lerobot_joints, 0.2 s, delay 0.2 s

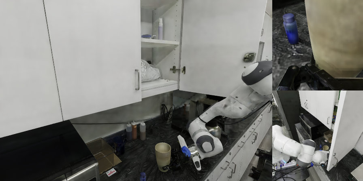R joints -54 98 35 -84 67 150 9, 593 -19 66, 62 66 -43, 73 -68 2, 77. Camera 147 513 685, 77 -59 -23, -61 -79 -2
{"j1.pos": -54.0, "j2.pos": 97.8, "j3.pos": 35.1, "j4.pos": -84.1, "j5.pos": 67.1, "j6.pos": 149.8, "j7.pos": 8.7, "grip.pos": 87}

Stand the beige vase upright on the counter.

{"j1.pos": -46.2, "j2.pos": 100.4, "j3.pos": 29.3, "j4.pos": -75.7, "j5.pos": 75.7, "j6.pos": 141.2, "j7.pos": 8.6, "grip.pos": 41}
